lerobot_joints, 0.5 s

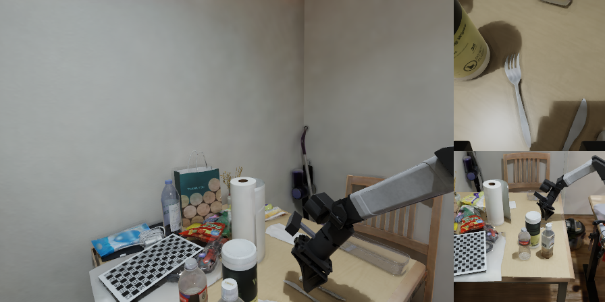R joints -10 120 83 -25 -25 -33, 463 -33 75, 49 34 -80, 50 -86 -6, 30. Camera 156 441 518, 80 -58 -14, -59 -80 -4
{"j1.pos": -10.3, "j2.pos": 119.7, "j3.pos": 82.6, "j4.pos": -25.0, "j5.pos": -25.0, "j6.pos": -33.2, "grip.pos": 41}

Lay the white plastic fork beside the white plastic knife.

{"j1.pos": -12.4, "j2.pos": 117.3, "j3.pos": 79.8, "j4.pos": -20.1, "j5.pos": -38.6, "j6.pos": -43.2, "grip.pos": 41}
